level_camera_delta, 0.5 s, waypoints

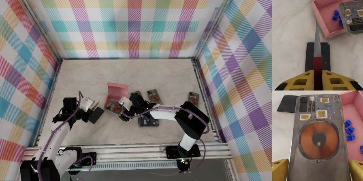R -62 889 383, -70 67 23, 38 9 92, 72. L -260 854 366, 31 78 54, 86 1 -52, 9. Camera 965, 2 86 52, 100 -2 0

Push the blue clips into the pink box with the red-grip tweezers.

R500500500500500500482 L494547491509495492491
